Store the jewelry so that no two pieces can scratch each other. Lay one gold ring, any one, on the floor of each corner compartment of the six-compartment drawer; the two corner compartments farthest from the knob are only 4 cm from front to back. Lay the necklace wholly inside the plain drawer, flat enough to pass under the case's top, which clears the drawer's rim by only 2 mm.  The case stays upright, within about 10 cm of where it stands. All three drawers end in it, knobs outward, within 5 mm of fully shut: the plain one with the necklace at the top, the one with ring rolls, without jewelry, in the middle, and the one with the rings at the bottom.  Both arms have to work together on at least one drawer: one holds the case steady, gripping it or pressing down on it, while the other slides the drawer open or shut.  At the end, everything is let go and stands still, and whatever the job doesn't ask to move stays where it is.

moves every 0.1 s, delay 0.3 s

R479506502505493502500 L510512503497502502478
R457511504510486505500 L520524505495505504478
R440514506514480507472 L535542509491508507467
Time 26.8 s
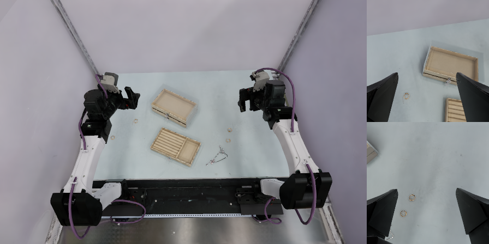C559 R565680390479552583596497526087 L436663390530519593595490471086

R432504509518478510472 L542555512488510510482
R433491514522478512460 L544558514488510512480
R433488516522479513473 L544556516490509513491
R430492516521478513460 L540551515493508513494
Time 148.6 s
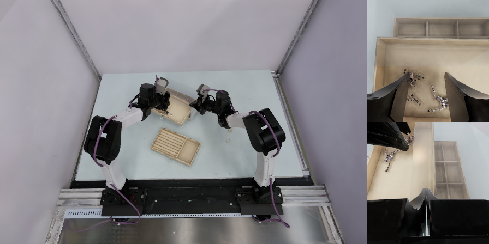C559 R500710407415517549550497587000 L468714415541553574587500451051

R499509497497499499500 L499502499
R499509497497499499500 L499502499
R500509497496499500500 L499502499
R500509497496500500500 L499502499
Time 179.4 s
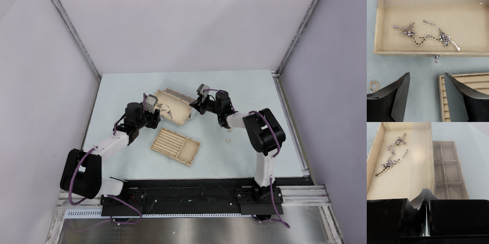C559 R500710407415517550550497587000 L457711388541551576588502452051

R500509497497499499500 L504514491
R500509497497499499500 L504512492
R499509497497499500500 L504511492
R499508497497499500500 L504511492
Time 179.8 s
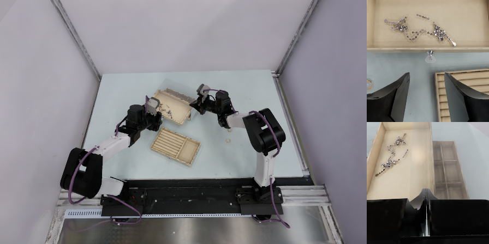C559 R500710407415517550550497587000 L459713386541553574587501451051

R499509497497499499500 L504511492
R500509497497499499500 L504510493
R500509497497499499500 L502505496
R500509497497499499500
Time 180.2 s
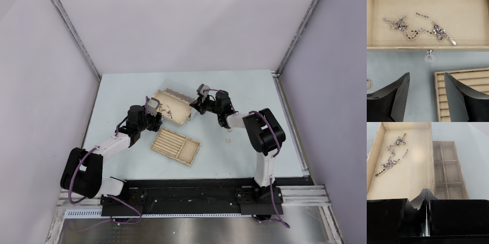C559 R500710407415517550550497587000 L459714386541553574587501451051

R500509497497499499500
R500509497497499499500
R500509497497499499500
R499508497497499500500
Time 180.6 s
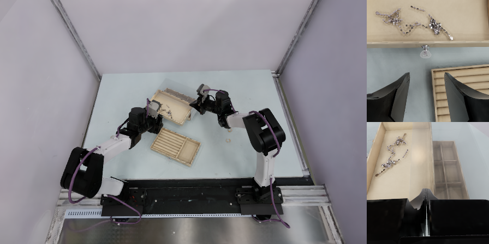C559 R500710407415517550550497587000 L460716384542554573587500450051

R499509497497499499500
R500512496496499498500 L502502504
R501515496495499496500 L505504509
R501515496495499496500 L507507515
R501515496495499496500 L510506519
R501515497495499496500 L512498523
R502515497495499497500 L514487527505500498500
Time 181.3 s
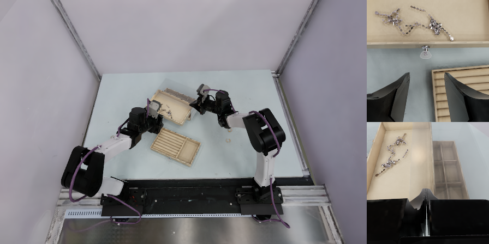C559 R500710407415517550550497587000 L460718385542555572587500450051

R502515497495499497500 L515482529506500497500
R501515497495499497500 L514482528505500498500
R500515496495499497500 L514483527503500499500
R500515496495499497500 L514483526
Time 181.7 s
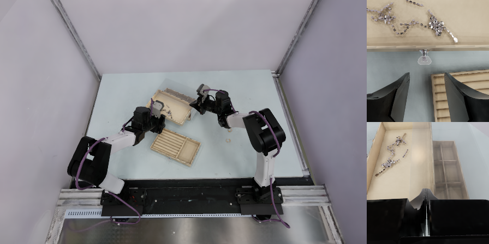C559 R500710407415517550550497587000 L462723388541557571587499450051

R501515496495499497500 L515484526
R501515496495499497500 L514489525
R501515496495499497500 L515491526499500501500
R501515496495499497500 L516490528
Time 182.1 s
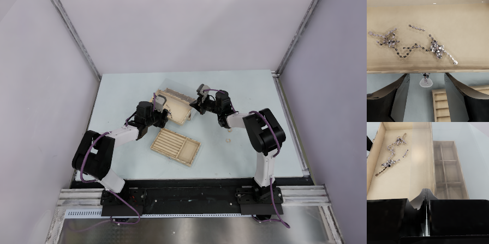C559 R500710407415517550550497587000 L466720395542555572587500450051

R501515496495499497500 L517489528499500501500
R501515496495499497500 L517490527
R501515496495499497500 L516492526498500501500
R501515496495499497500 L515494525
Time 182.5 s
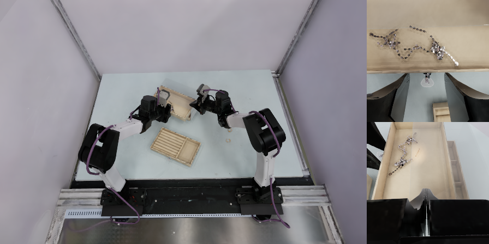C559 R500710407415517550550497586000 L470719403541556572587500450051

R501515496495499497500 L513495522
R501515496495499497500 L511496519
R501515496495499497500 L510497515
R501515496495499497500 L510497515
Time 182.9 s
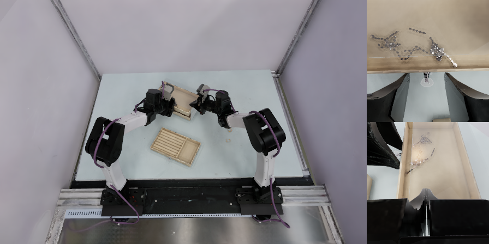C559 R500710407415517550550497586000 L474719409541557571587500450051

R501515496495499497500 L508496512
R501515496495499497500 L506495508
R501515496495499497500 L505492507
R501515496495499497500 L505490507
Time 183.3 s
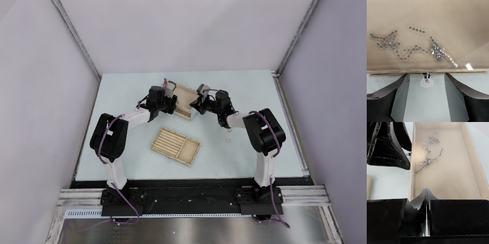C559 R500710407415517550550497586000 L476720413540558571587500450051

R501515496495499497500 L497490492500500500500
R501515496495499497500 L489491477
R501515496495499497500 L483486456499498499500
R501515496495499497500 L478480439500496498500
R501515496495499497500 L481467433502493496500
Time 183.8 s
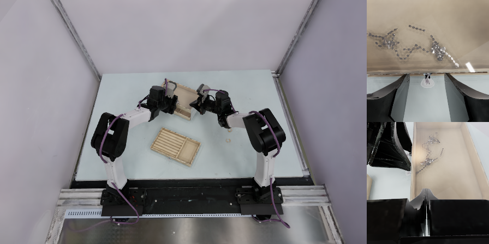C559 R500710407415517550550497586000 L476721413540559570587500450051

R500515496495499497500 L484464431503492495500
R500515496495499497500 L484473428502491494495
R501515496495499497500 L483485425500490494495
R501515496495499497500 L483500422498491494492
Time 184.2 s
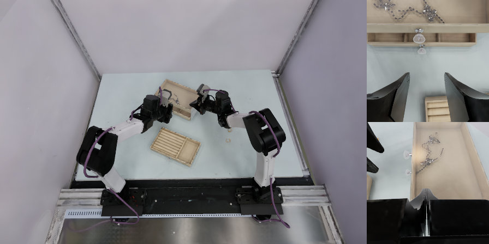C559 R500710407415517550550497586000 L471715395539558571588498453051

R501515496495499497500 L484508422497492494495
R501515496495499497500 L487522424495494495495
R501515496495499497500 L489532427493495497500
R501515496495499497500 L494548436488497506500
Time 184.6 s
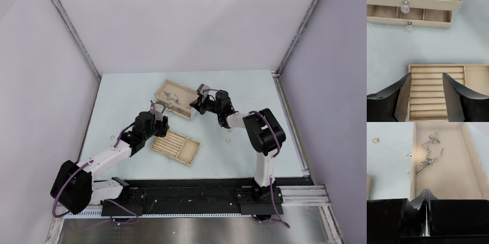C559 R500710407415517550550497586000 L469707372541551576590493456044

R501515496495499497500 L496558444485497514500
R501515496495499497500 L496558458484496519500
R501515496495499497500 L492559467485496522500
R501515496495499497500 L488545480489495519500
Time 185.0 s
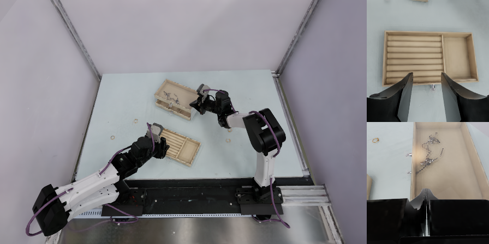C559 R500710407415517550550497586000 L471712349547550573587487453041

R501515496495499497500 L487529488494495514500
R501515496495499497500 L489513495498495508500
R501515496495499497500 L492504499500496504500
R501515496495499497500 L492502501500496504500
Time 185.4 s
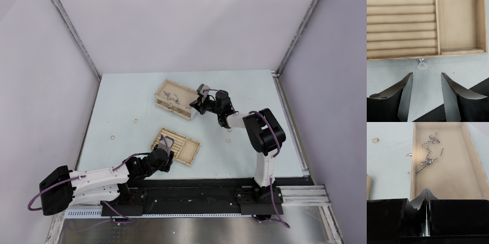C559 R500710407415517550550497586000 L473728337537569563588496453041

R501515496495499497500 L492502502500497504500
R501515496495499497500 L492502502500497504500
R501515496495499497500 L493501502501498504500
R501515496495499497500 L494501502501498503500
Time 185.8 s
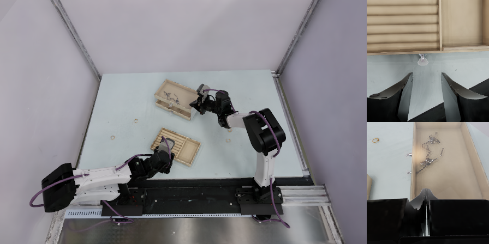C559 R500710407415517550550497586000 L472730336534570562589497455041

R501515496495499497500 L496500502
R501515496495499497500 L498499501
R501515496495499497500
R501515496495499497500 L501498501
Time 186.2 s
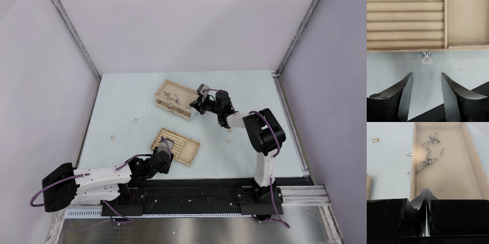C559 R500710407415517550550497586000 L470730336531571563590500456041

R501515496495499497500 L502498501
R501515496495499497500 L502498501
R501515496495499497500 L502498500
R501515496495499497500
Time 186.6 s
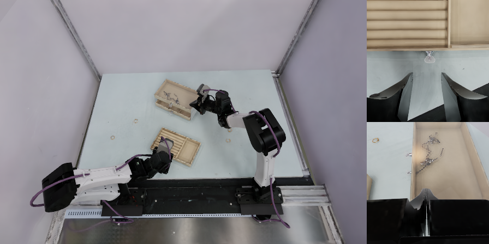C559 R500710407415517550550497586000 L470731337530571563590501457041

R501515496495499497500
R501515496495499497500 L502500501500501498500
R501515496495499497500 L503502503501501497500
R501515496495499497500 L504503503502502496500
R501515496495499497500 L505504504502502495500
R501515496495499497500 L503507503502502496500
R501515496495499497500 L500511503501502497500
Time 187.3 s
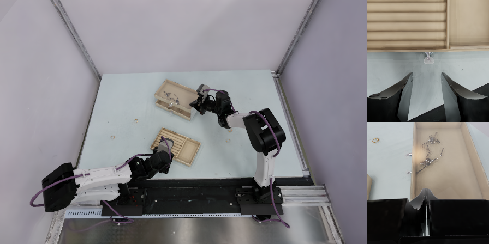C559 R500710407415517550550497586000 L470730337530571564590500457041

R501515496495499497500 L499512502501503497500
R501515496495499497500 L499512502501503497500
R501515496495499497500 L499513502501503498500
R501515496495499497500 L500512501501503497500
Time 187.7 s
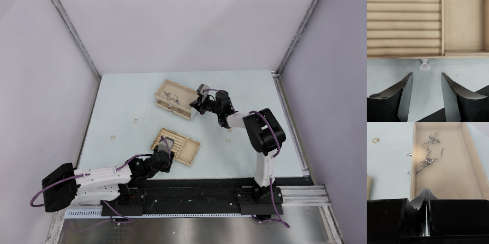C559 R500710407415517550550497586000 L472729339534567566590497456041

R500515496495499497500 L500512502500503498500
R500515496495499497500 L500513501
R501515496495499497500 L501519503497502504500
R501515496495499497500 L501526504495501508500
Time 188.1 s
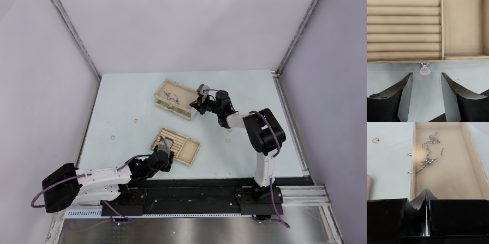C559 R500710407415517550550497586000 L473730340537564567589495455041

R501515496495499497500 L502524507494500509500
R501515496495499497500 L506513512496499506500
R501515496495499497500 L507502510
R501515496495499497500 L502503504
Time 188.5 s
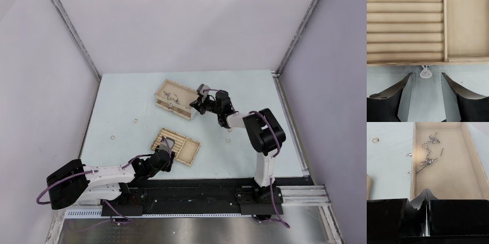C559 R500710407415517550550497586000 L473735341533568565590499456041

R501515496495499497500 L501502501
R501515496495499497500 L501502501
R501515496495499497500 L501502501
R501515496495499497500
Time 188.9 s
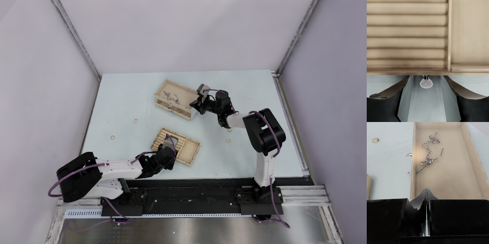C559 R500710407415517550550497586000 L474737343529571564591501458041

R501515496495499497500
R501515496495499497500
R501515496495499497500
R501515496495499497500 L499502499
R501515496495499497500 L499502499
R501515496495499497500 L498502498
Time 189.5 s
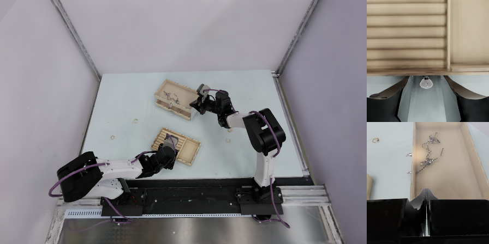C559 R500710407415517550550497586000 L475737344530571564590500457041

R501515496495499497500 L498502498
R501515496495499497500 L500500500
R501515496495499497500 L502498502500499499500
R501515496495499497500 L502498502
R501515496495499497500 L502498502
R501515496495499497500 L501498502500499500460
R501515496495499497500 L501498502500499500460
R501515496495499497500 L501499501500500500474
R501515496495499497500 L500498501500500500483
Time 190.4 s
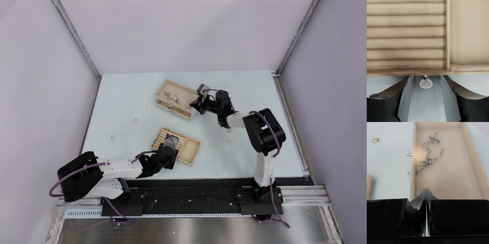C559 R500710407415517550550497586000 L475737344531571564590500456034

R501515496495499497500 L500499501500500500483
R501515496495499497500 L500499501500500500483
R501515496495499497500 L502484500504501494490
R501515496495499497500 L504470499507503488490
R500515496495499497500 L498465509509505487490
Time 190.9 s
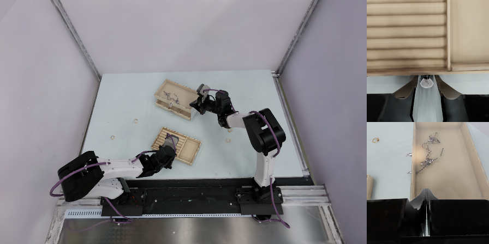C559 R500710407415517550550497586000 L475737344531571563590500456018

R501515496495499497500 L491467519511506487490
R501515496495499497500 L479486530508504496490
R501515496495499497500 L475500534506505501490
R501515496495499497500 L478503536505506503490
